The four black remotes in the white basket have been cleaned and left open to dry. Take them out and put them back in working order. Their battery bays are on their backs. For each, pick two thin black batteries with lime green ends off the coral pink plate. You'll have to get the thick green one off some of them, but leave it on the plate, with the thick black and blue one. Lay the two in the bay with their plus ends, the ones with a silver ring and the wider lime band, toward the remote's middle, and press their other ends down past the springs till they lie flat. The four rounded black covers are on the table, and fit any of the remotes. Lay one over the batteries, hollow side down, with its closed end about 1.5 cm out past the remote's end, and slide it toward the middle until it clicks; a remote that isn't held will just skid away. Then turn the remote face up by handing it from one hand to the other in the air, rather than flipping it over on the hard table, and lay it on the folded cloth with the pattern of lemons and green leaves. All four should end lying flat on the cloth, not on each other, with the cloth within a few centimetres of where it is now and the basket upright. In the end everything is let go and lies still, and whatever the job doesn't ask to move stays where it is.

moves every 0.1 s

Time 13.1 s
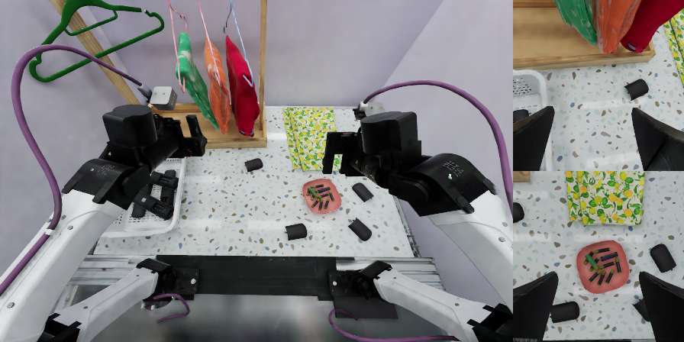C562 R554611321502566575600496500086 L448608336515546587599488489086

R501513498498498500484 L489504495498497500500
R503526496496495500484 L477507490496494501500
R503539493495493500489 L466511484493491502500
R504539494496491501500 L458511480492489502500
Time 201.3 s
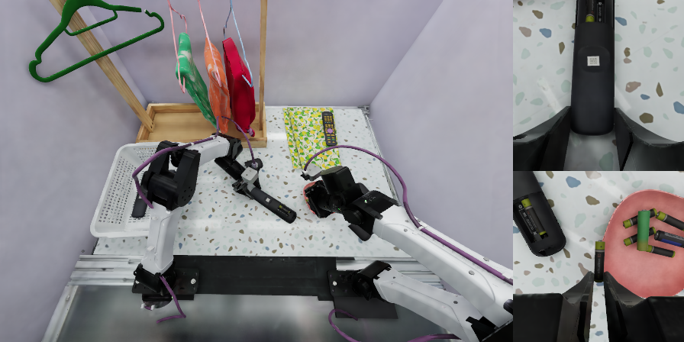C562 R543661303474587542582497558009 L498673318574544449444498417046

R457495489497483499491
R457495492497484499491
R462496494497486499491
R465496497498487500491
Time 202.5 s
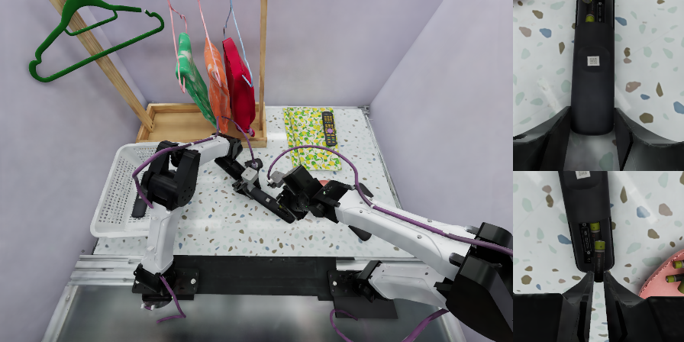C562 R526665300473593526565497576009 L498673318574544449444498417046

R481498501500490505491
R482495502501492505491
R483493502501493506491
R483492502502494506491
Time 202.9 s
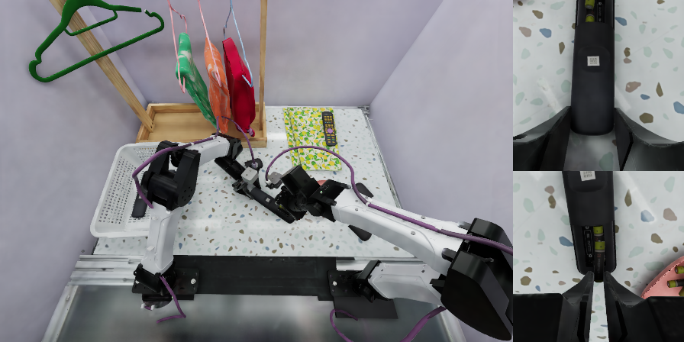C562 R525666300473593525563498578009 L498673318574544449444498417046

R484493501502494506491
R485493501501494505491
R487494501501495505491
R491495502501497503491
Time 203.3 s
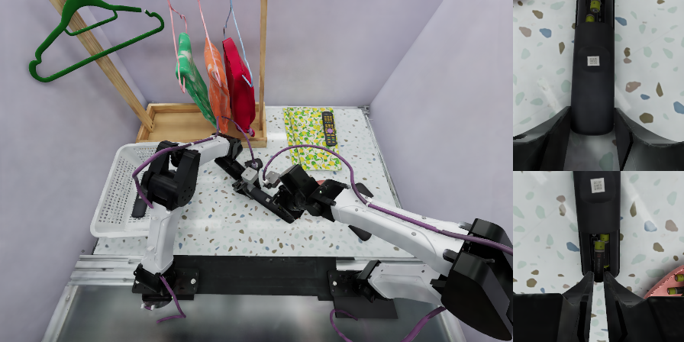C562 R522664300468592525560499580009 L498673318574544449444498417046

R496499500
hold
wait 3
R501503499500500501491
R501505497500499501491
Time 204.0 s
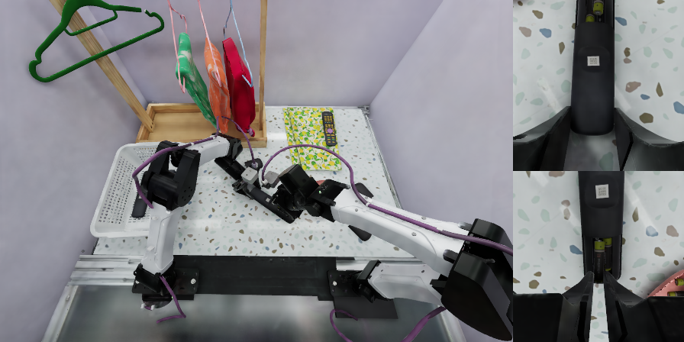C562 R521664300466591525559500581009 L498673318574544449444498417046

R501505497
R503506496
R505506495
R505507494
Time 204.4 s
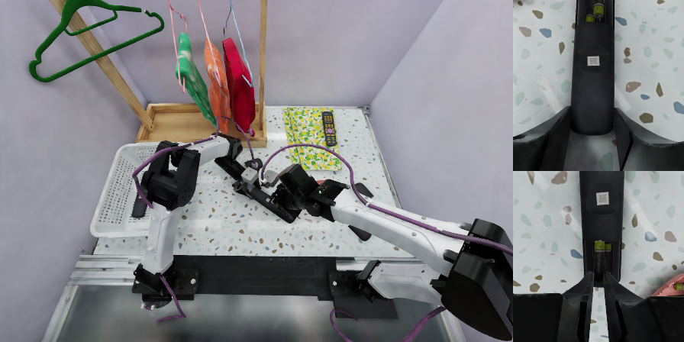C562 R520663301465590526558500581009 L498673318574544449444498417046

R506507494
R506507494
R506506494
R505504495
R502501498
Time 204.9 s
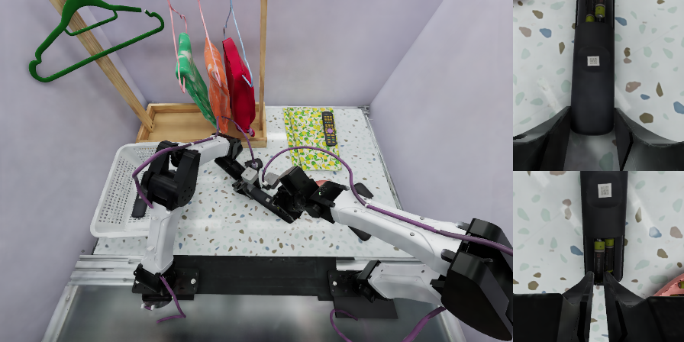C562 R521665300466591524558500582009 L498673318574544449444498417046

R501500499
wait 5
R501502500499500500491
R502507499498500498491
R502510498497500498491
R503513498497500497491
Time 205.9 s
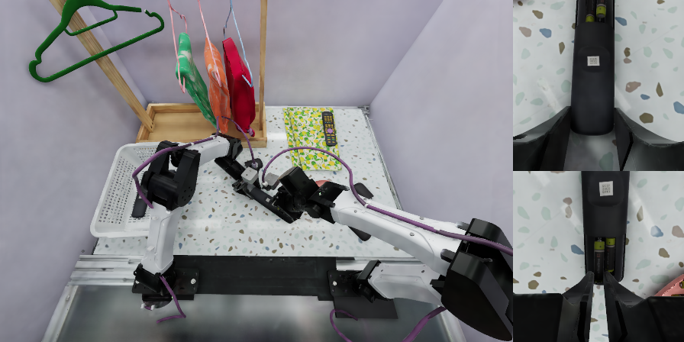C562 R521666299466591523558500582009 L498673318574544449444498417046

R504515498496500496491
R504517498496500495491
R500512501497500497491
R496507504499500500491
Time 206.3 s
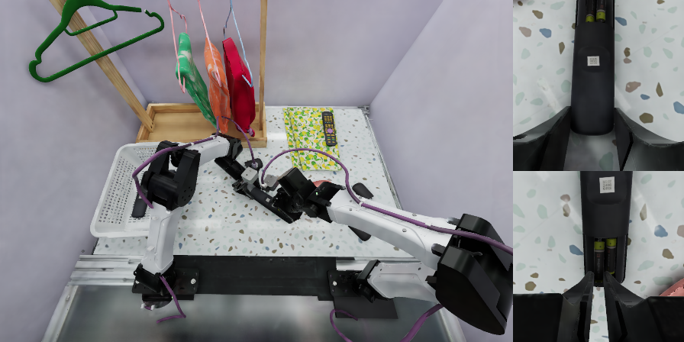C562 R522668299468592522557501582009 L498673318574544449444498417046

R493503506500500501491
R489500509502500503491
R487499511502500504491
R485498513503500504491
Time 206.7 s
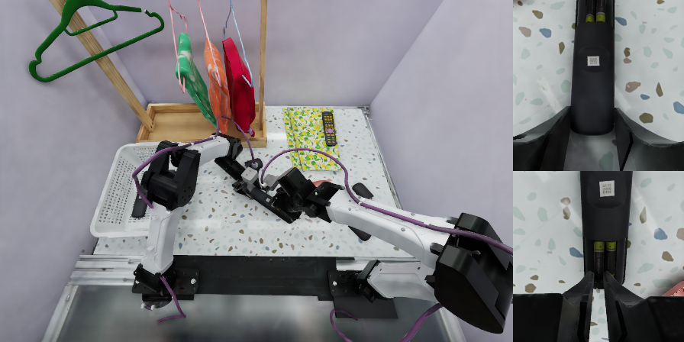C562 R521668299467592522557501582009 L498673318574544449444498417046

R485498512503500504491
R485498512503500504491
R485498512503500504514
R485498512503500504507
R485497512503500504506
R490497509502500503500
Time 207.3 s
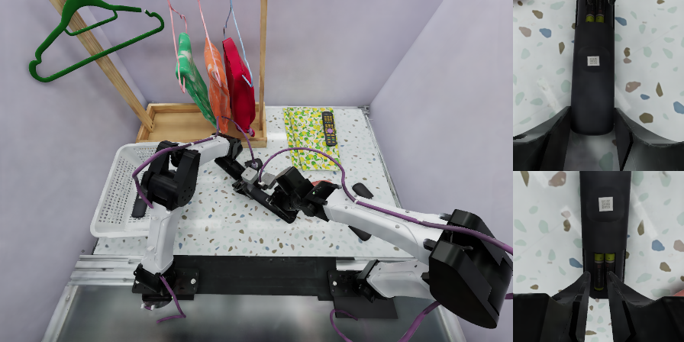C562 R518669302464590524557500582017 L498673318574544449444498417046

R495496505
R499497501
R502500499
R508500494496501495500
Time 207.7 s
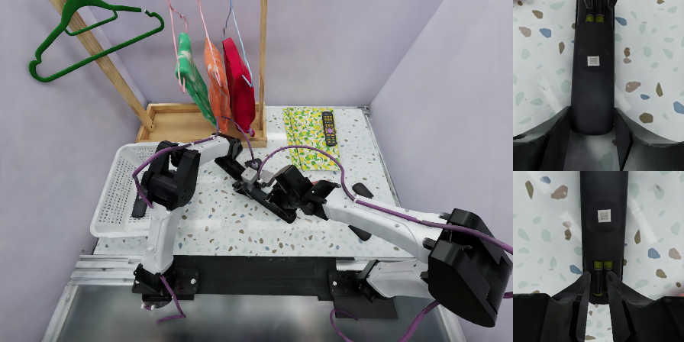C562 R517667303463589526557500582017 L498673318574544449444498417046

R512499490494501492500
R512500490493501492500
R513499490494501493500
R514497490496501494500
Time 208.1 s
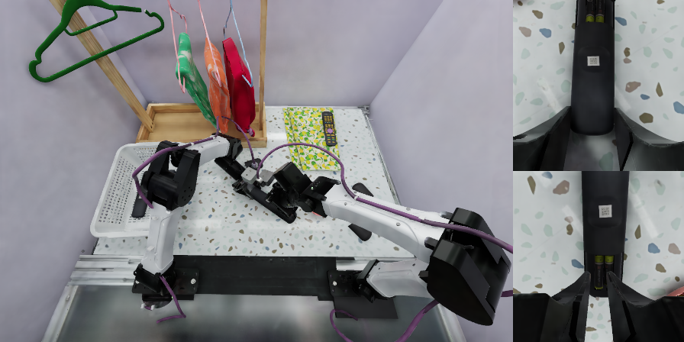C562 R518666302466591522557501582017 L498673318574544449444498417046

R514498491497501495500
R512498494498501496500
R509499497501501500490
R507500499504502502490
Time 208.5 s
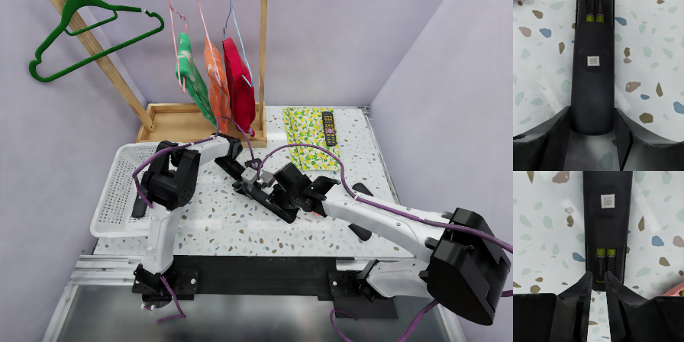C562 R519666301467592521557502582008 L498673318574544449444498417046

R507502499503502502494
R509507497501502500500
R509508496
R510508496
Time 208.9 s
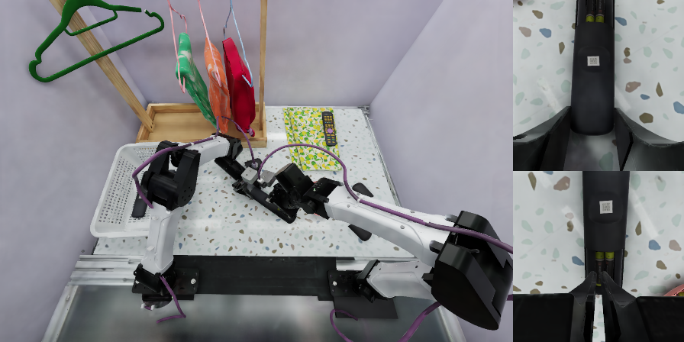C562 R518665302465591523557501582004 L498673318574544449444498417046

R511508495499501498500
R511508494499501497500
R511508494499501497500
R511508494498501497500
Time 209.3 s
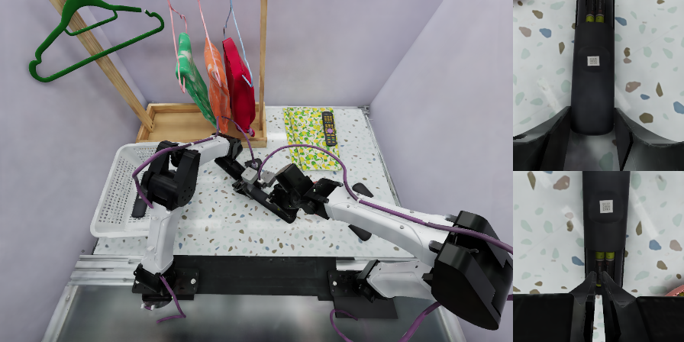C562 R518666301465591523557501582004 L498673318574544449444498417046

R510507495499501498500
R507503498
R504500500
R501497502
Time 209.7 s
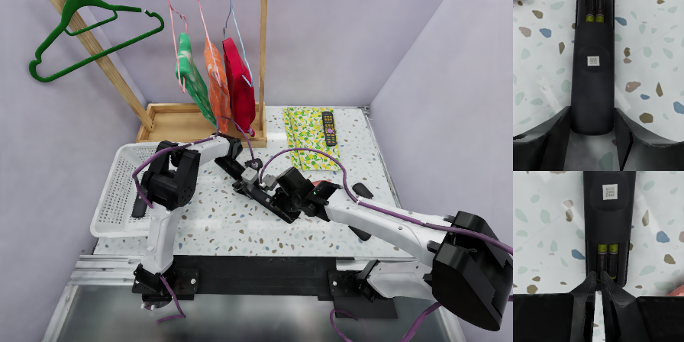C562 R520668299467592521557502582004 L498673318574544449444498417046

R500496502
R500498502
hold
hold
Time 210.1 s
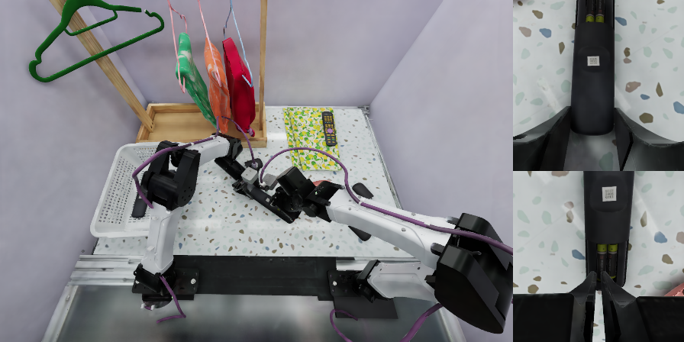C562 R520667300466591522557501582004 L498673318574544449444498417046

hold
R501501502501500501500
R502501504502500502500
R503501503
R502500503
R501499502
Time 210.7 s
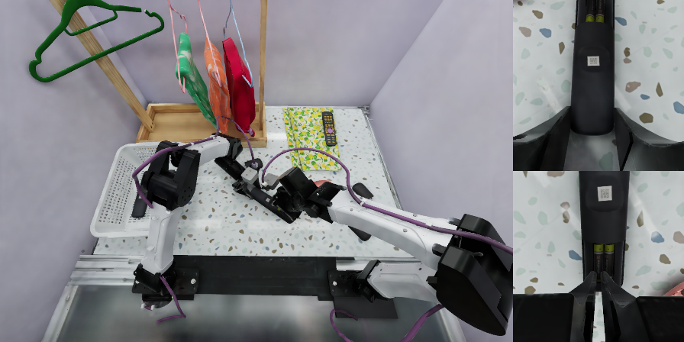C562 R521668300465591524557501582004 L498673318574544449444498417046

hold
hold
hold
R502503500500500499500
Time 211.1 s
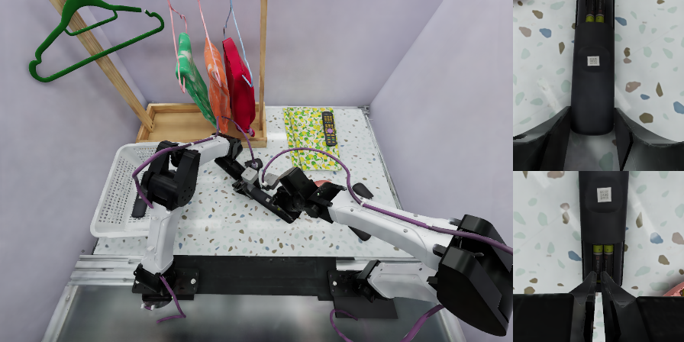C562 R521668300465590524557500582004 L498673318574544449444498417046

R502505500499500498500
R502507499
R502509498498500498500
R504513496496500497500
R506516494495500495500
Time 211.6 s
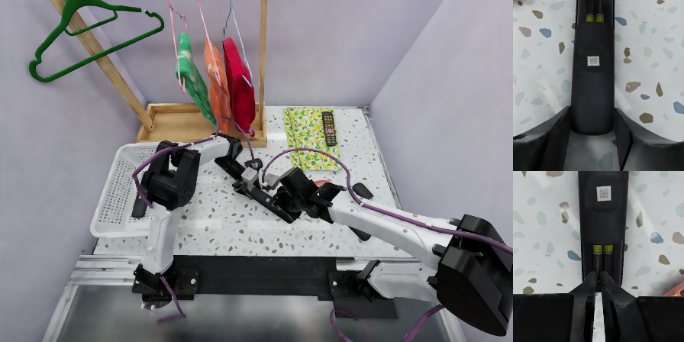C562 R521668300465590524557500582004 L498673318574544449444498417046

R511520490493500492500
R517524484491500490500
R522527479489500488500
R527532473486500486500
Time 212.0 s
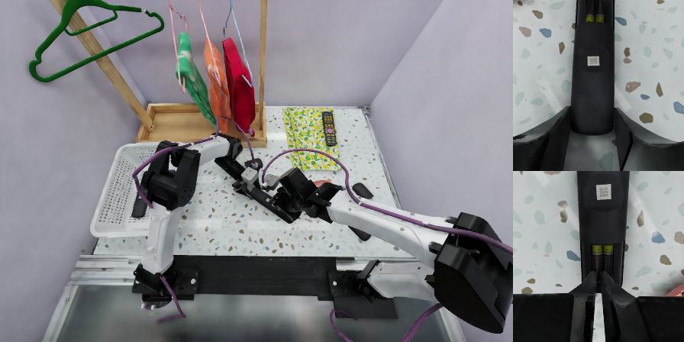C562 R521669300466591523557501582004 L498673318574544449444498417046

R533536468484500483500
R538541463481500481500
R537539464482500481500
R535535466483500482500
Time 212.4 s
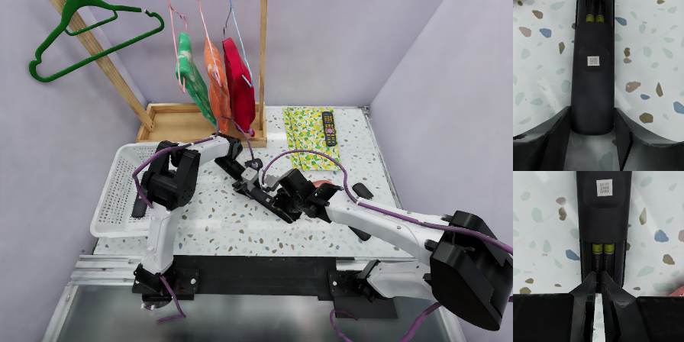C562 R522670300467592522557501582004 L498673318574544449444498417046

R535535466483500482500
R535535466483500482500
R535535466483500482500
R535535466483500482500
R525526475487500487500
R516518484491500491500
R506510493495500496500
R497501501499500500500
R496491504499500500523
R495481507499500499523
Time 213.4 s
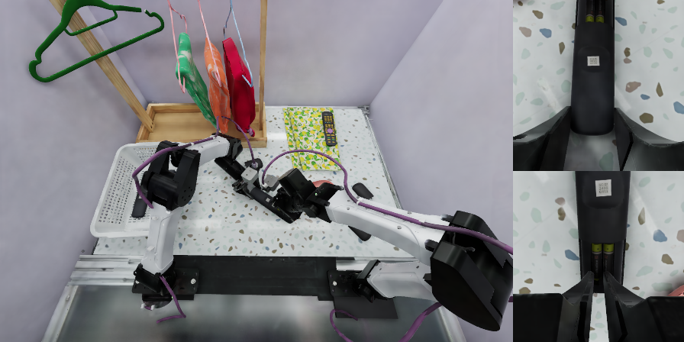C562 R522670300467592522557501582017 L498673319574544449444498417046

R495482506498500499517
R496485507
R499493503
R501497500
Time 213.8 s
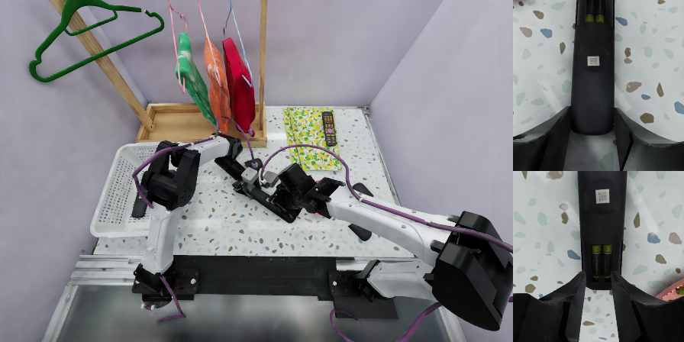C562 R521667301466592522557501582026 L498673319574544449444498417046

R500497501
R499497502
R498497502
R498499502
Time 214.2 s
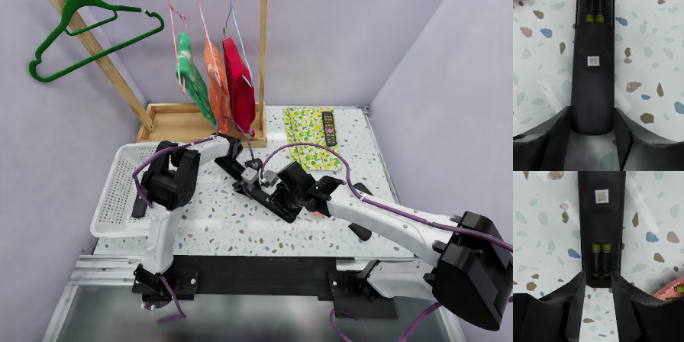C562 R521665302466592522557501582026 L498673319574544449444498417046

hold
R500503499
R501502499
hold
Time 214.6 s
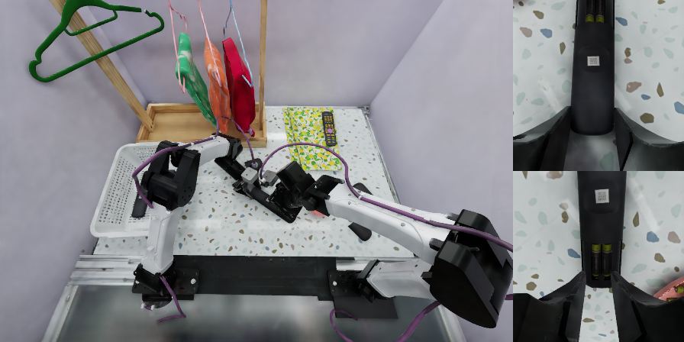C562 R521666301467592521557502582026 L498673319574544449444498417046

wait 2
R508492499502501501500
R516484497503502503500
R530483494504504504500
R542486490505504506500
R550496485505504505500
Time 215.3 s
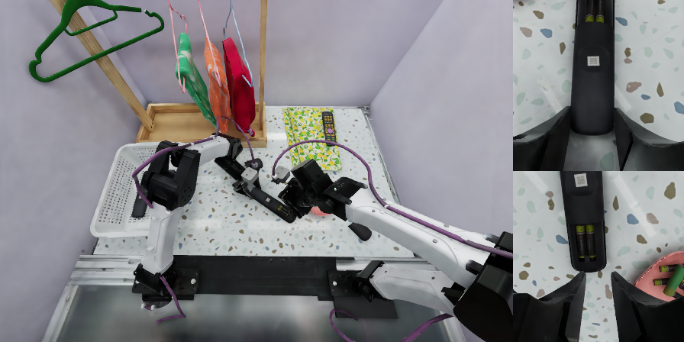C562 R529660302465589529562499579026 L498673319574544449444498417046

R537503485502502503500
R533505485502501504540
R532505486502500506540
R541507484503501507531
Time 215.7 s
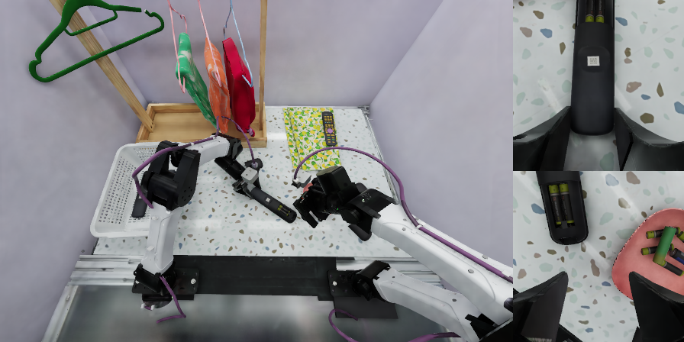C562 R543660299465587534566498575065 L498673319574544449444498417046

R531504487503500506506
R527504486503499506500
R529507484502498506500
R537511480502499507500
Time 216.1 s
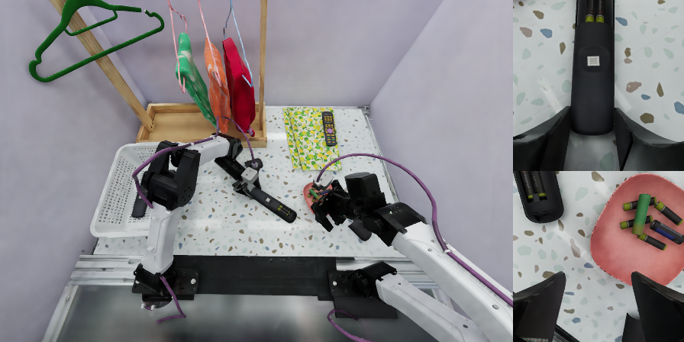C562 R555659298463583542571496570069 L498673319574544449444498417046

R529509482501498506500
R524509482502496507500
R524511481501495507500
R532513479502497508500
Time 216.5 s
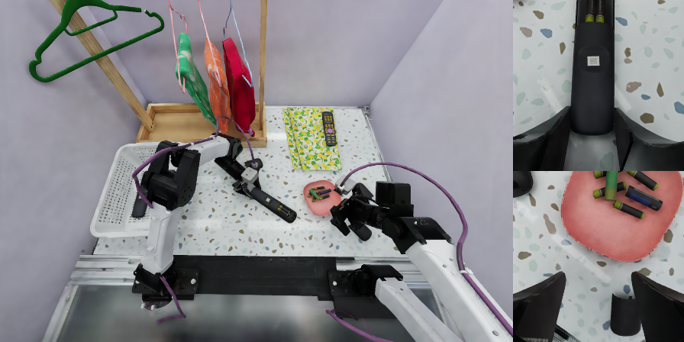C562 R568660296463580548576496565069 L498673319574544449444498417046

R522510482502496507500
R515510482502493508500
R509511483502491509500
R512512484502493510500
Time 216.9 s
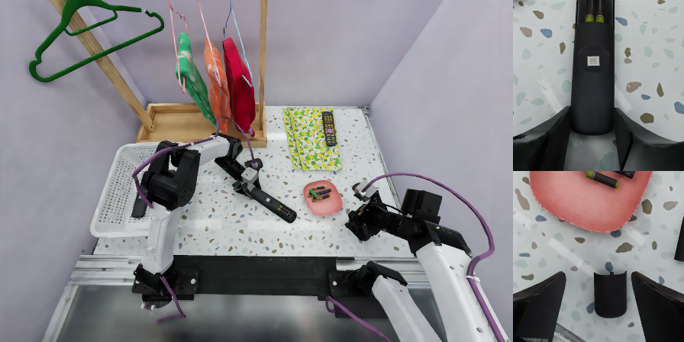C562 R579660293464577553578495562069 L498673319574544449444498417046

R509511486503494509500
R501509488503492509500
R493504492504492507500
R492504494504493507500
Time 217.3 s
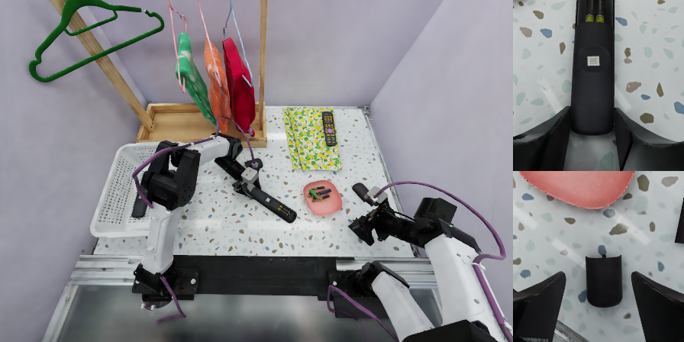C562 R585663290461576552578497563069 L498673319574544449444498417046

R492504495504495507500
R495505495503497508500
R495505495503498508500
R494505496503497508500
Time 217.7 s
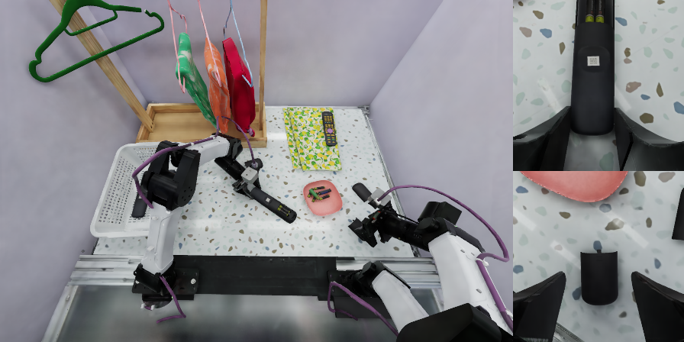C562 R587665289460575553577497563069 L498673319574544449444498417046

R494504496503498507500
R492504497503498507500
R490502497503498507500
R487501498502498507500
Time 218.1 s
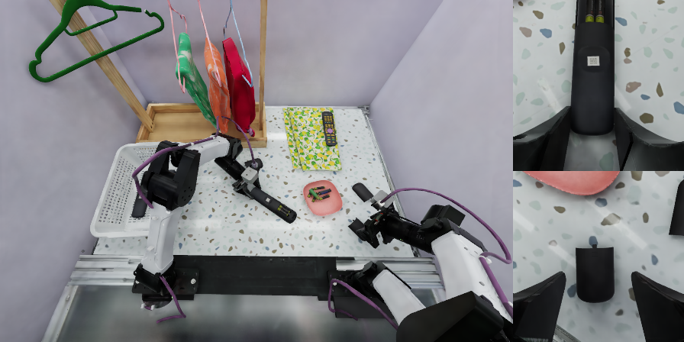C562 R589665289459574554577496564069 L498673319574544449444498417046

R486501498502498507500
R486501498501498507500
R486501498501498507500
R487501497501499507500
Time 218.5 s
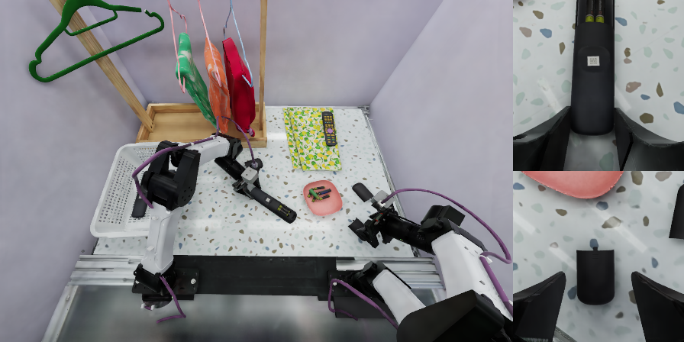C562 R588665289457572555576497564069 L498673319574544449444498417046

R489502496500499506500
R492502497500500504500
R496501498
hold
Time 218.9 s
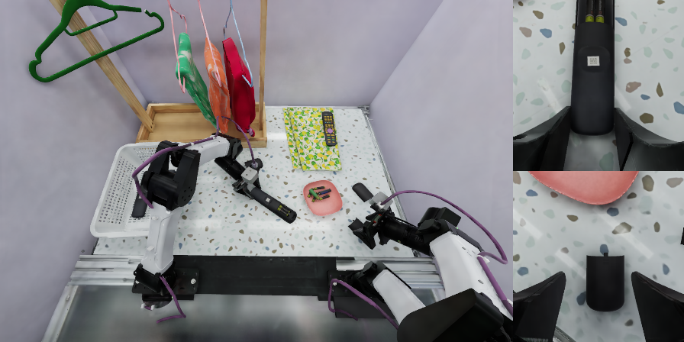C562 R585666289453570554576500565069 L498673319574544449444498417046

hold
hold
hold
hold
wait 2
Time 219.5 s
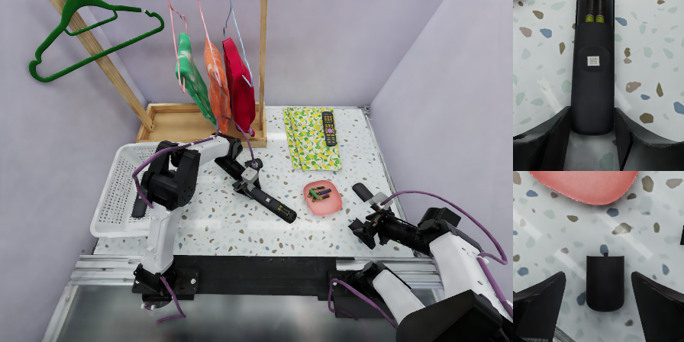C562 R585666289454570555576499565069 L498673319574544449444498417046

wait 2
R503503499
R504506499
R506508500
R507510501
R507511502
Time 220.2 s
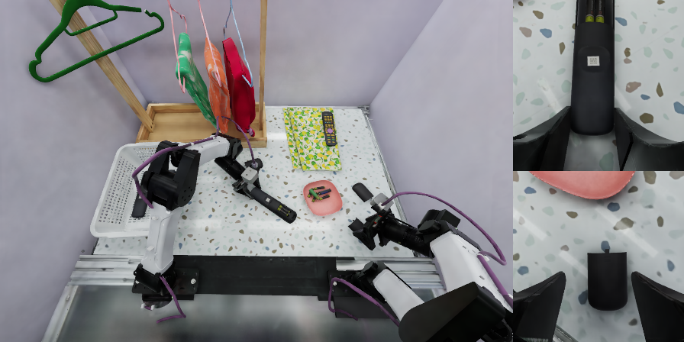C562 R586668288453570554577503563069 L498673319574544449444498417046

R505513503501498497500
R504513503502498497500
R504512504502498497500
R505508504502498497500
